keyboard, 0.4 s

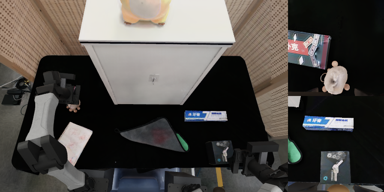R 409 710 -14, -3 83 55, 100 1 4, 74. L -391 817 282, -6 94 35, 99 8 -6, 74. Camera 901, 1 93 37, 100 -1 0

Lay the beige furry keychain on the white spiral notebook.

R> x1 L> a2 f21 w7
